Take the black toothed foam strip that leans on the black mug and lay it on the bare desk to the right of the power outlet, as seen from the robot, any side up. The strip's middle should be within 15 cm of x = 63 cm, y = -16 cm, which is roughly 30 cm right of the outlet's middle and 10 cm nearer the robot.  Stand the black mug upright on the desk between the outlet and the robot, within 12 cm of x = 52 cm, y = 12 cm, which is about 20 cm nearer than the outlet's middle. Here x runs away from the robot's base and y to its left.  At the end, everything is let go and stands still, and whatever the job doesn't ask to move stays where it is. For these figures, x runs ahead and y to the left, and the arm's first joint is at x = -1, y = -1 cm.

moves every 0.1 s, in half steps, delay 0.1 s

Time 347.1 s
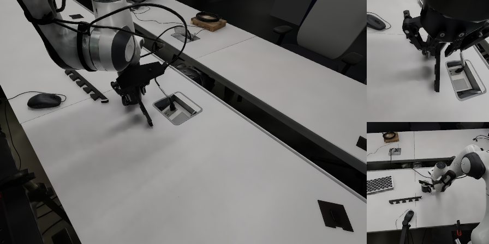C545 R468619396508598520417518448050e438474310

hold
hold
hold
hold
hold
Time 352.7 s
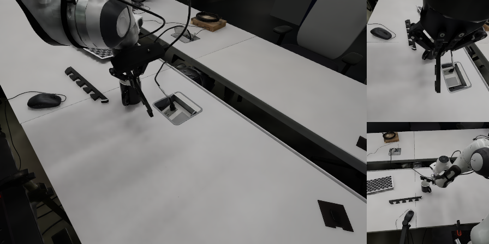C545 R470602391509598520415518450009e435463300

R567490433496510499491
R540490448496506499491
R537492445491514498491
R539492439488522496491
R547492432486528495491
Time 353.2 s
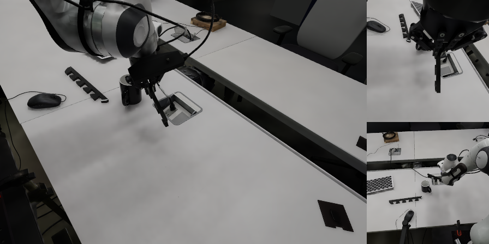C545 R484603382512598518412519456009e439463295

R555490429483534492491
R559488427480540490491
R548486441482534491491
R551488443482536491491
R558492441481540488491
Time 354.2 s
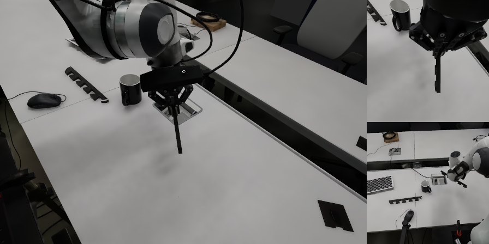C545 R504604360521597492402520491009e437463298

R561516451481538488491
R550514461483532489491
R556518460481534488491
R561520453480538487491
R553516460484532488491
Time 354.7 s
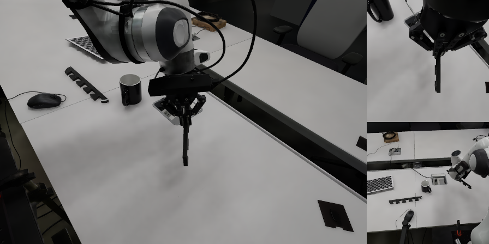C545 R513607351521595479403524509009e439467301

R558522457484534488491
R562526452481536488491
R560526455483534489491
R561534456483534489491
R561542456483534489491
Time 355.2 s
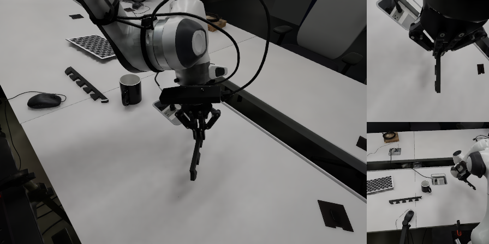C545 R524612341521592466408530525009e443474304

R562548455483534489491
R547538468489526491491
R541542476493520492491
R533540480495514494491
R531538479495512496491
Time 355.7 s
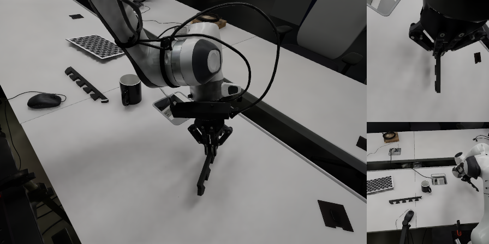C545 R532620334519588457413535535009e448484307

R530536480497510498491
R524526485497510498491
R519522489498508496491
R512518494498506496491
R510518497500506497491
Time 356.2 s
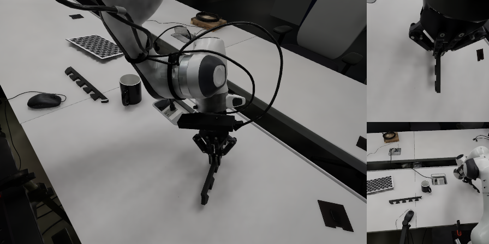C545 R536626330518588455414536536009e451490308

R510518497500506497491
R510514497500506497491
R510516497500506497491
R508516499501506496491
R508514499501506496491
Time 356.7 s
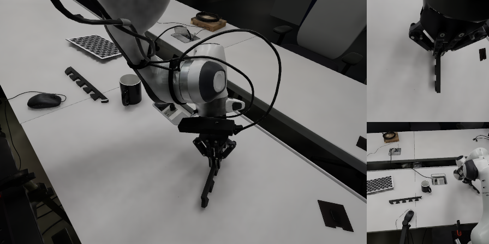C545 R537629330518587455414536536009e452493308

R507508500501506496491
R509504502501506496491
R509500502501506496491
R507500500501506496491
R506500499501506496521
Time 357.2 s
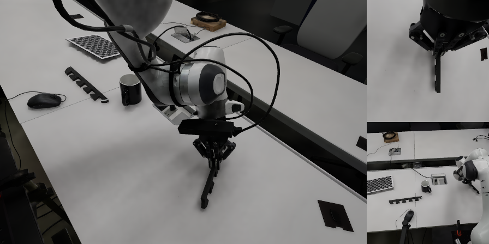C545 R537631330518587455414536536009e452494309

R504500498500504497521
R503500500501502498521
R503500500500502500512
hold
hold
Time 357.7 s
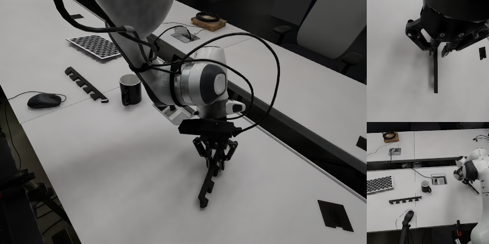C545 R538631330518587455416537538030e452495309

hold
hold
hold
hold
hold
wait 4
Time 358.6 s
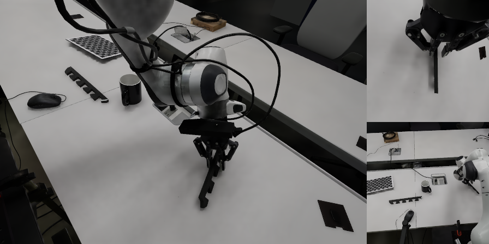C545 R538631330518587454416537539030e453495309

hold
R491490506500498500520
R483480509500498500520
R465462523500498500517
R450442535500500500508
R425420556506500502500
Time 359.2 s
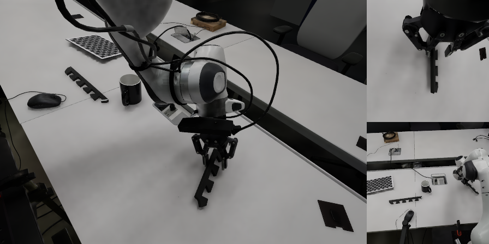C545 R537630332518587455415537538050e452494309

R405404568512502504500
R402408566514504505500
R405416555514504505500
R412428546514504505500
R433452522509504504500
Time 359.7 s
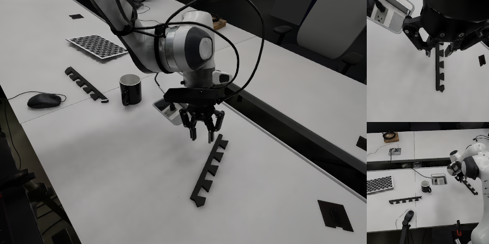C545 R525617348516591462414532541050e446484310

R435458523509504504500
R434460530512504504500
R427456542514504505500
R440462532512502504500
R439462534513502503500
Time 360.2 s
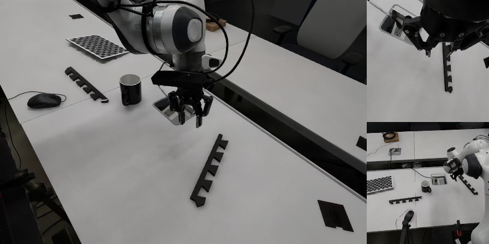C545 R515611357512594468414525544050e442477308

R435462539513504503500
R428462548516504505500
R440468535513502503500
R441470538514502501500
R438472541516504502500
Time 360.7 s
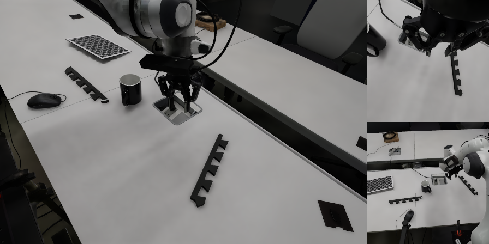C545 R506606367508597476413519547050e439473307

R431472551518504503500
R445476536514502501500
R444478540514502501500
R440480545514504501500
R433482555517504501500
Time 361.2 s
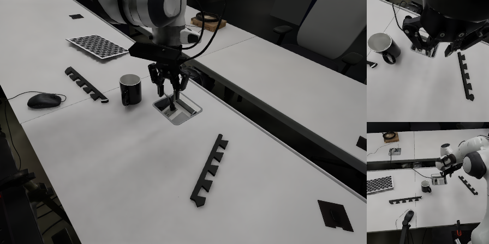C545 R496602378504599484413511549050e437471307

R445484539513504500500
R444486540513502500500
R440488545514504501500
R434490553514504501500
R448492538511502499500
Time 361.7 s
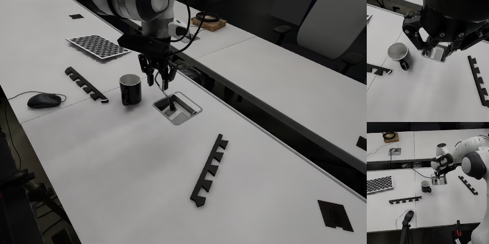C545 R487601389501600492414505550050e435471308

R446498541511502499500
R445502546510504500500
R441506551510504500500
R450510545508502499500
R458514541507502498500
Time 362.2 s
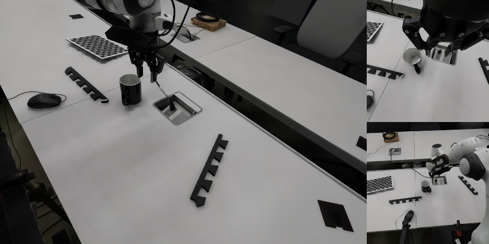C545 R476600398499600497414501551050e433471310

R469518537505502496500
R476518535504502498500
R480518533
R485516529
R488514526
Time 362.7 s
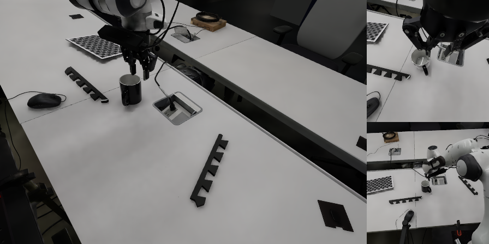C545 R470602404498600498414500551050e431473313

R489512524
R487510523
R489510521
R488508519
R492506514
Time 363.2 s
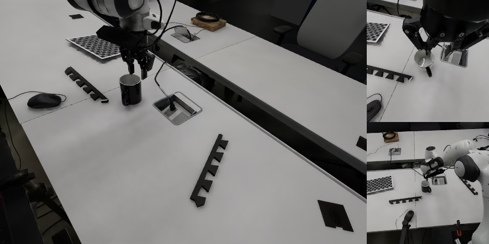C545 R468604407498600499414499551050e431475315

R496506509
R498504506
R499504504
R499504504
R499504504
R501504506
R502502504
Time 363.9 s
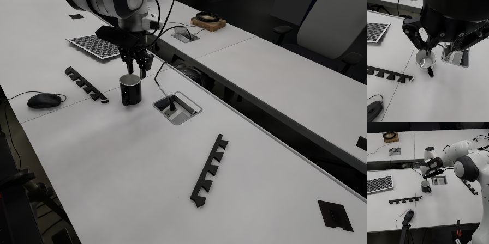C545 R467604408498600499414499552050e431475316

R503502502
R506500499
R507500498
R504500498
hold
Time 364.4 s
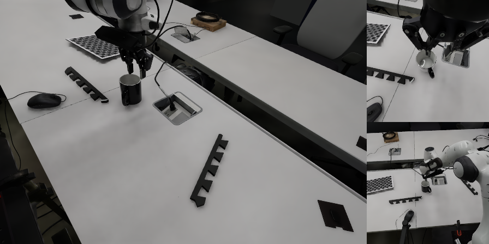C545 R467605409499600500415499552050e430475316

hold
hold
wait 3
R501520498
R503538500
R502540501
